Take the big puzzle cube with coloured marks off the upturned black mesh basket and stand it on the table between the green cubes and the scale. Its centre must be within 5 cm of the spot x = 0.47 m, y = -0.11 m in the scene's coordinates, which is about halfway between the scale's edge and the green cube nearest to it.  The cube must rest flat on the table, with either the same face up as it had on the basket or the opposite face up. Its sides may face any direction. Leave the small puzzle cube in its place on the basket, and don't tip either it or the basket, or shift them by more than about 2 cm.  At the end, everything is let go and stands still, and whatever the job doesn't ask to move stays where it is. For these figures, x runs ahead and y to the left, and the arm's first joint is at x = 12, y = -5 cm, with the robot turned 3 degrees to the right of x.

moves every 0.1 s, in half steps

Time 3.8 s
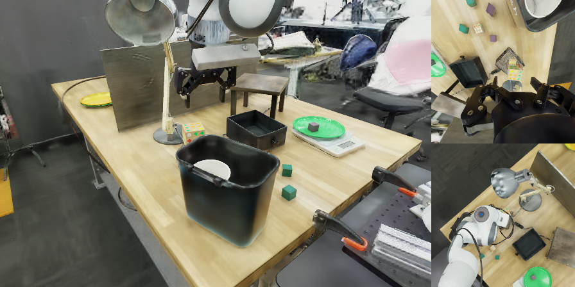C530 R492565409493597521407501463088e585438353

R456544529508512505500
R464532529506510504500
R472524524506508504500
R477520522504506502500
R481518519504504502500
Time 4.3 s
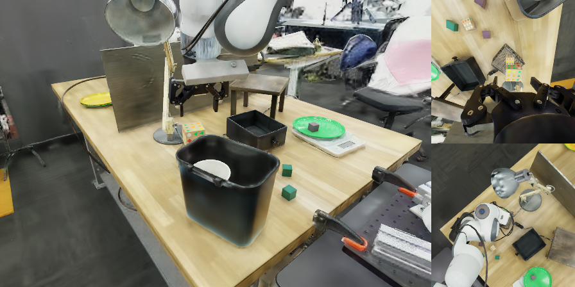C530 R487572412493597524405500469088e579442357

R483518519
R483518519
R483518519
R485514517
R487508515
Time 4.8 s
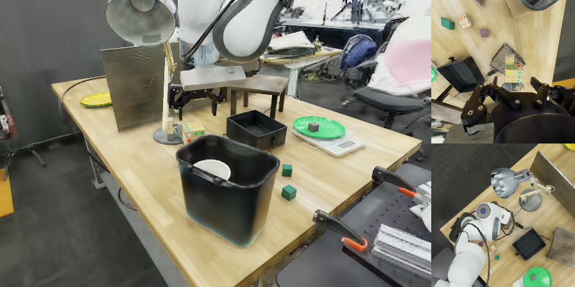C530 R486575413493597524405500469088e577444359

R487504513
R489500513
R489498511
R491500509
R494502506
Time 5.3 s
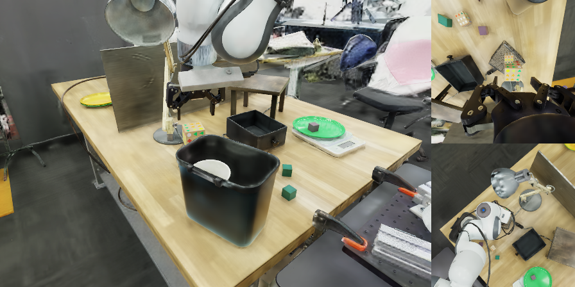C530 R485576415492596525405500470088e576445360

R498502504
hold
hold
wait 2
R496522504502502502500
R493548513
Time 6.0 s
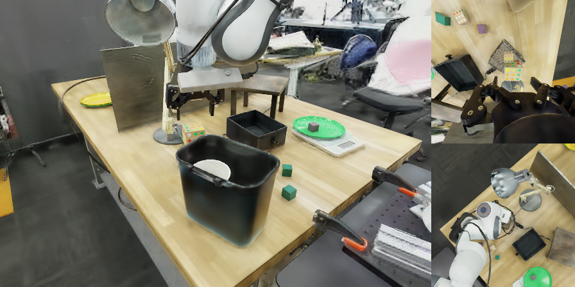C530 R484577415492596526405500470088e575446360

R491568517504502502500
R487582521
R487574519
R487560517
R487538513
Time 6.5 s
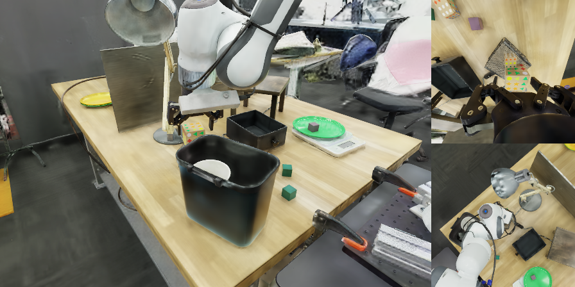C530 R484588418492596527404500470088e568451364

R491522511
R492510507
R494504504
R496500502500500500460
R498500502500500500460
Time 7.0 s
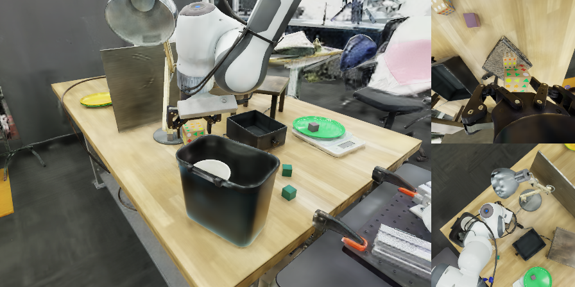C530 R482591419492596528404500470085e566454366

R500500502500500500460
R500500502500500500460
R500500502500500500460
R500500500500500500460
R500500500500500500460
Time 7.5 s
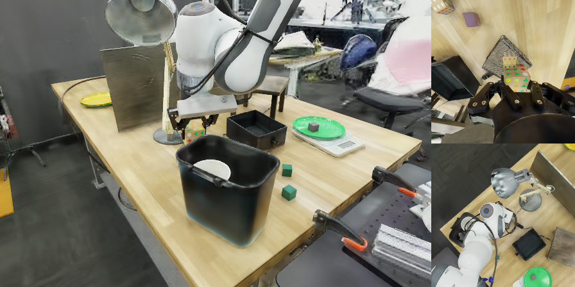C530 R482591419491596528404500470056e566454365

R500500500500500500460
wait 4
R500490502
R500478504
R501456508
R503436508
R512426503
R524422494
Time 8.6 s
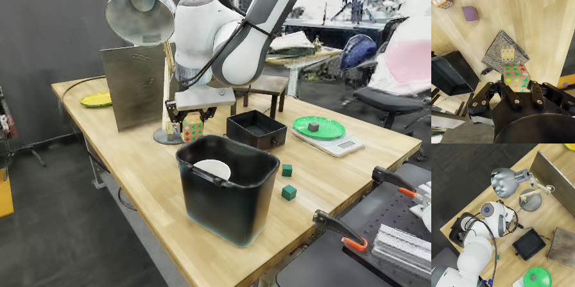C530 R481587421490595529404499471056e568452365

R525438488
R527460482496500494490
R529478480496500494490
R527488480494500494490
R525490480494500496490
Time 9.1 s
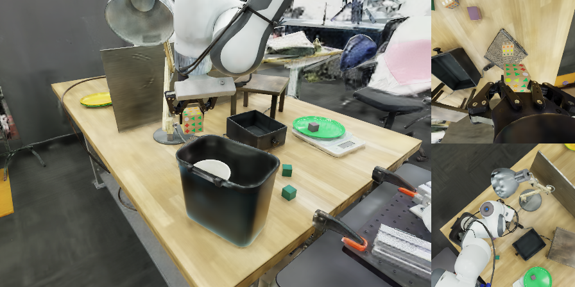C530 R481581422490595530404499471056e571449363

R523488482494500496490
R521486485
R515486491
R510490495
R504496498
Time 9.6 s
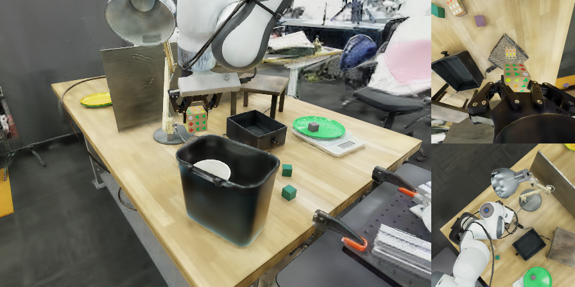C530 R484579420492596528404500471056e573447362

hold
R496506500
R496506502
R494504502
R494504502
R494504502
R494504502
R494504502
R494504502
R524502500500510500490
R554500498500520500490
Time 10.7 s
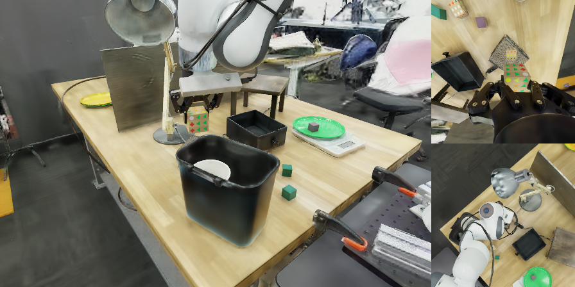C530 R485579420492596527404500471056e573447362

R556498496500520500490
R578494493502524500490
R591486488502526502490
R603482485504528502490
R609480482504528502490
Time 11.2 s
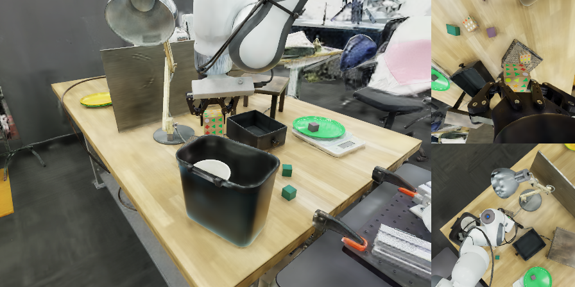C530 R498581420498596527401502487056e577444360

R611478482506530504490
R611480480506530504490
R581482482506522504490
R581484482504522506490
R583486482504524506490
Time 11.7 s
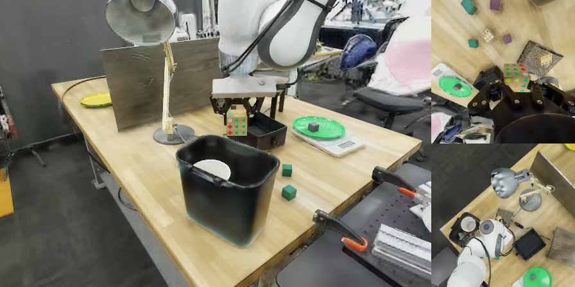C530 R514581418503596527400502504056e584439356

R597488483506528506490
R575488485506520504490
R577488485506522504490
R581492484504526506490
R595494485504530506490
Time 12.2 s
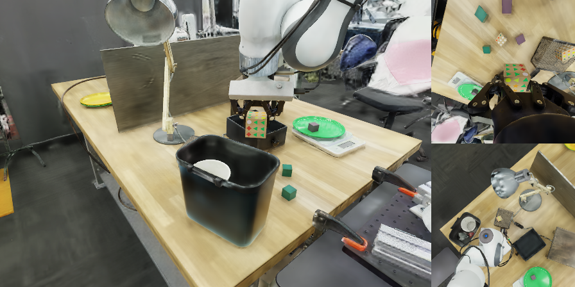C530 R529582416508596526402503521056e590437353

R575492487504522506490
R577496487504524506490
R579498486506526506490
R591504486506530506490
R569502489504522506490
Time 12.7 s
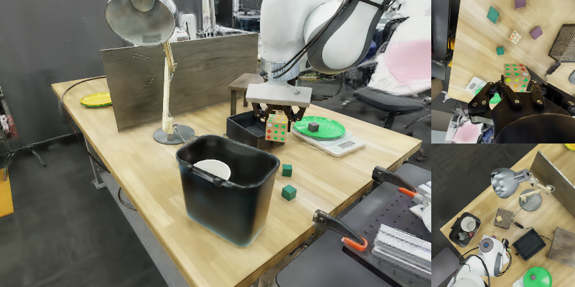C530 R542583415513596526407503536056e594435351

R571506487504522506490
R573512487504526506490
R585520486504530506490
R563514488504522506490
R561524488504522506490
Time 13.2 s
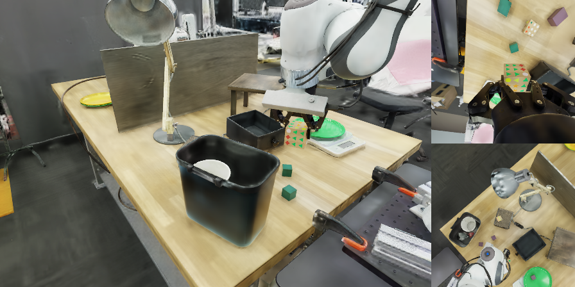C530 R557588413518596523414503552056e597435352

R557536488504524506490
R561548488504526506490
R547542491502520506490
R533548492500520506490
R522548494500520506490
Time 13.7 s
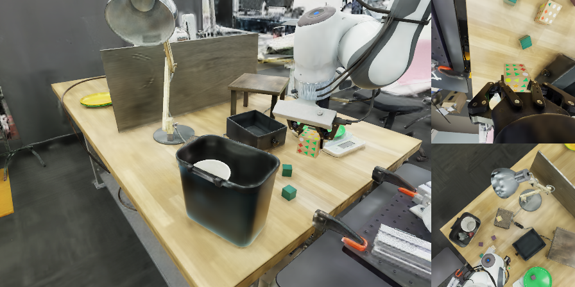C530 R567595411521595522423502563056e595436356

R516548495502520506490
R512544499502518506490
R506534504502512504490
R500530506502512504490
R497526508502512504490
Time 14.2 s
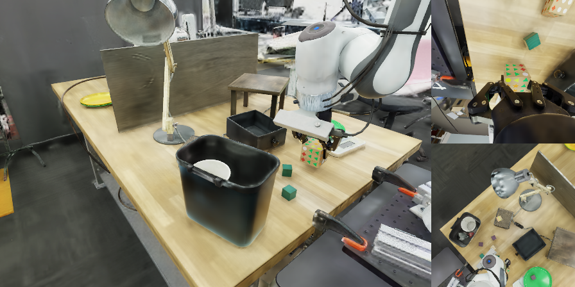C530 R570601410523595519430502571056e591439362

R494524506502512506490
R494524506502512504490
R494524504502512504490
R494518504502508504490
R492516505502506504490
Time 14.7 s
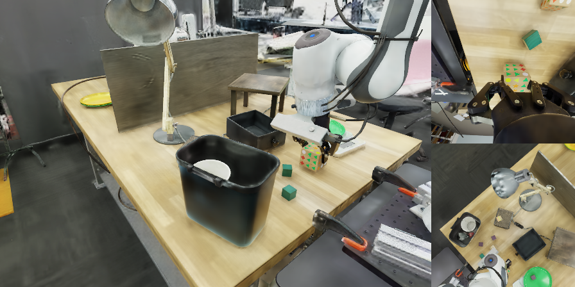C530 R570605410524595518435502576056e588441365

R492512505
R492510503
R492506503
R492504503
R492502503
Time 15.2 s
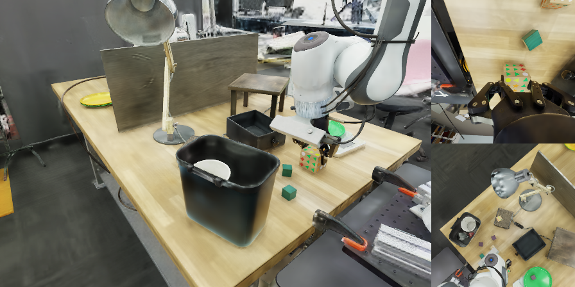C530 R570606411525595518436502577056e587442366

R492502503
R494502502
R496502502
hold
R498500502500498502517
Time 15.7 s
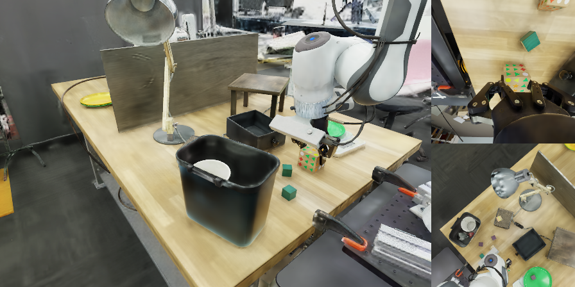C530 R569606411523596519436500577056e586443366

R500500500500498500517
R500500500500500500517
R500500500500500500511
hold
hold
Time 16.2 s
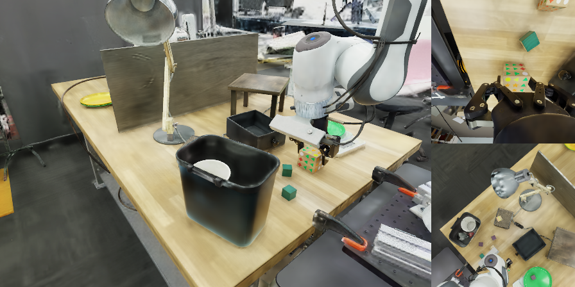C530 R569606411522596519436500576073e586443366

hold
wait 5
R502486498500500500515
R502472498500500500515
R502440498500500500512
R502408498
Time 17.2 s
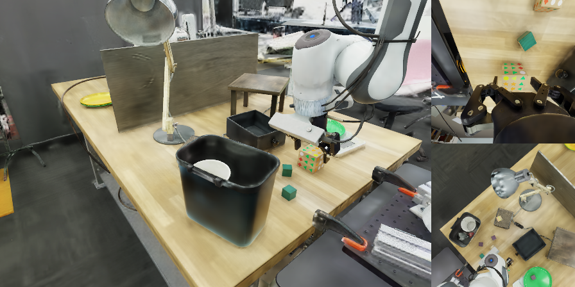C530 R568605412522596519436499576088e587442365

R508386493
R513376487
R519404481
R522436476
R524466474
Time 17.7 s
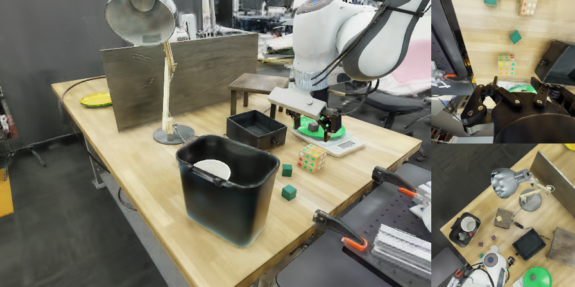C530 R567589414521595521435498576088e599434352

R524484474494500496500
R517492483
R508494493
R500494500
R496496504
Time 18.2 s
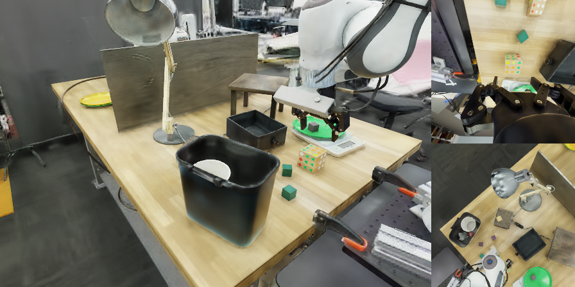C530 R570588411523596518435501576088e602433349

R496498504
R496500504
R498502504
R498502504
R498502504
R498502504
R498502504
R498502504
R498502504
R498502504
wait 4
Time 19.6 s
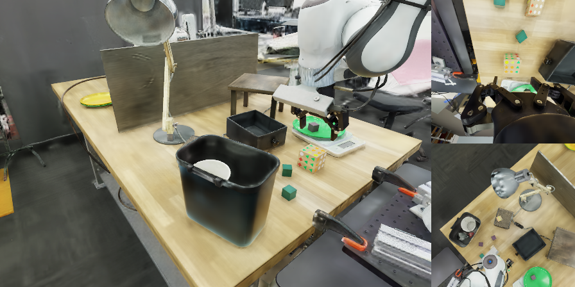C530 R569587411522596519435500576088e602433349

hold
hold
hold
hold
hold
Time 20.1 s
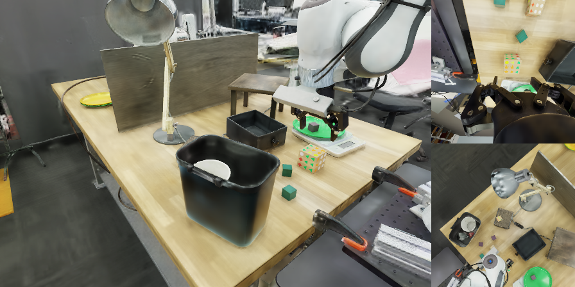C530 R569587411523596518435501576088e602433349

done
